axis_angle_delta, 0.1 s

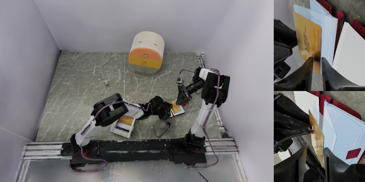R 260 -278 57, -25 76 -61, 19 -58 -80, 28. L 242 -232 39, 12 -89 -44, -16 42 -89, 11. Camera -175 35 938, 51 -5 -86, -3 -100 4

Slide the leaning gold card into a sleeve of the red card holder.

right position: 0.0 -0.2 -0.4; rotation: -0.79 -0.53 0.31 1.0; gripper: 2.1
left position: 0.2 -0.2 1.1; rotation: 0.98 0.18 0.00 5.9; gripper: 1.3
